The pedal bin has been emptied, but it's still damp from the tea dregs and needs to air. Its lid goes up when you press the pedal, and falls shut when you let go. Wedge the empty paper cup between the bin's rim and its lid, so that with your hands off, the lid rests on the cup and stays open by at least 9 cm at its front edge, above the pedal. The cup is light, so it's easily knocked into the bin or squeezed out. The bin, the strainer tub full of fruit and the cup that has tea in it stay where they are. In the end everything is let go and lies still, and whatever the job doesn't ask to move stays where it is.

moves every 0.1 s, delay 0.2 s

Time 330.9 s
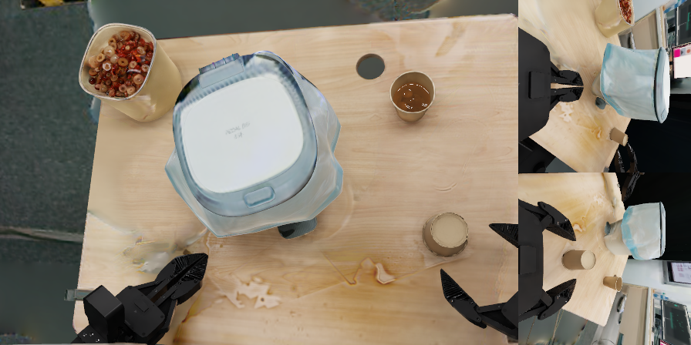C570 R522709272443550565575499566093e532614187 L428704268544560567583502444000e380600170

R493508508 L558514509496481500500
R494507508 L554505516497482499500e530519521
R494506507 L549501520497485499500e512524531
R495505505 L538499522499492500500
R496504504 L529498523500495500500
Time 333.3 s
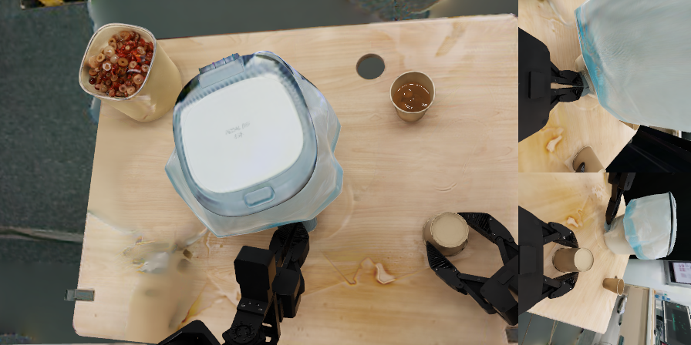C570 R518713277443550565575499566059e534616193 L461715282516564575598499480000e395619195

L498514493e493505515
L498512494e490506517
Re505498501 L498509494
Re505498501 L498507494
R499501498 L498506494
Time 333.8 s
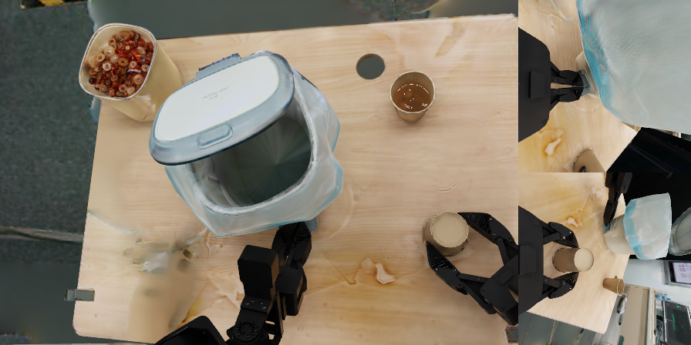C570 R518713277443550565575499566059e534616193 L461718283516564575598499480000e393621200

L498506494
L498506494
L498506494
L498506494
L498506494
L498506494
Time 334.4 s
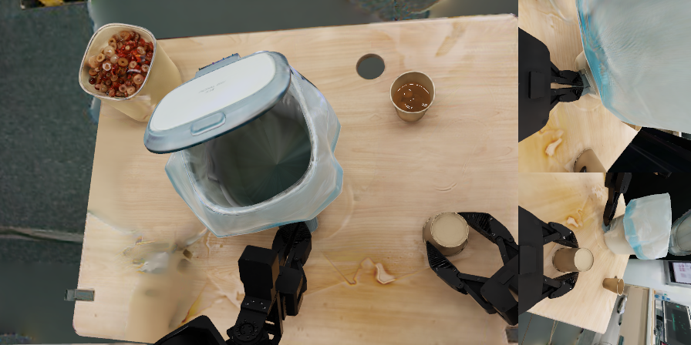C570 R518713277443550565575500566059e535615192 L461718283516564575598500480000e393621200

R500489500 L498505494
R500478500 L498505494
R501456499501495500500 L498506494
R501441499501491500500 L498506494
R495431503502488500500 L497506494
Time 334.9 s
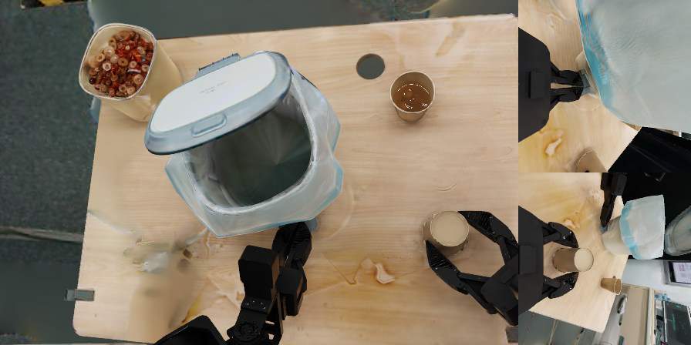C570 R518705276441551563573501568059e538610186 L461718283516564575598500480000e393621200

R487430503501485500500 L497506494
R476433508501483500500 L498506494
R468436512502482500500e520484500 L498506494
R458442515502482500500e515494510 L497506494
R454447519502482500500 L497506494
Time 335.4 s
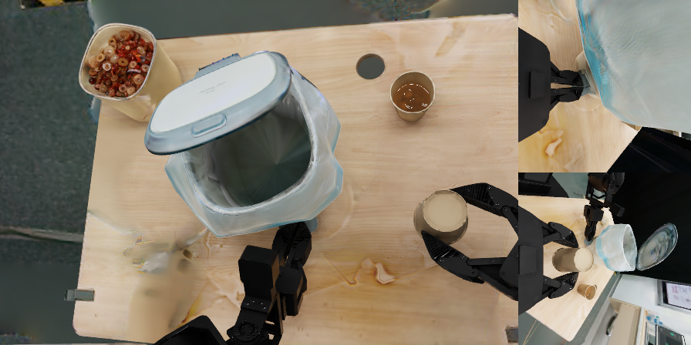C570 R510673280427551545553501585059e551598179 L461718283516564575598500480000e393621200

R448452522502483500500 L498506494
R445458523502484500500 L498506494
R446469520502487501500 L497506494
R451477519503490501500e493521535 L497506494
R460489514502494501500e488520526 L498506494
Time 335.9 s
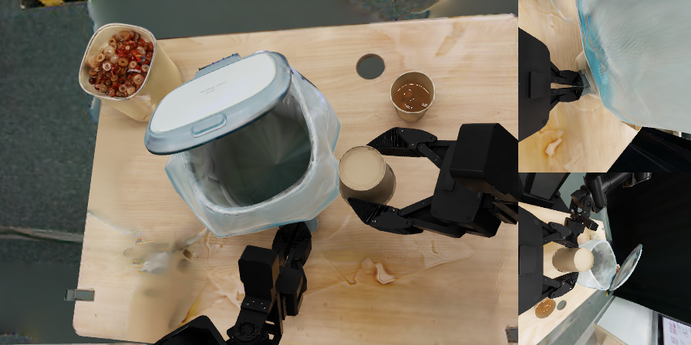C570 R485652290418551524529501596059e557600191 L461718283516564575598500480000e393621200

R466494514502498501500 L498506494
R477500509 L497506494
R484498506 L497506494
R493499503 L498506494
R498498502 L498506494
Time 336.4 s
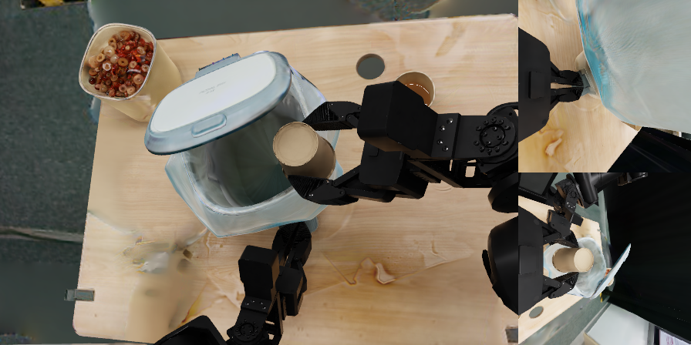C570 R471651295416551521524500597059e553607201 L461718283516564575598500480000e393621200

L497506494
L497506494
L498506494
L498506494
L497506494
L497506494
R499501500 L498506494
R500504500 L498506494
R500504500 L497506494
R500505499 L497506494
R499505499 L498506494
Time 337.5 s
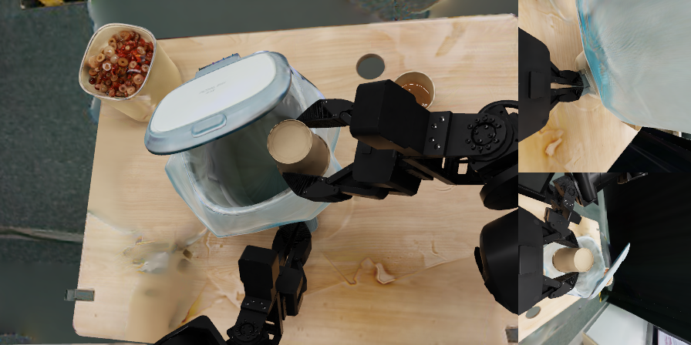C570 R471652296416550521524499597059e552608202 L461718283516564575598500480000e393621200

R500505499 L498506494
R500504499 L497506494
R500504500 L497506494
R499505500 L498506494
R499504499 L498506494
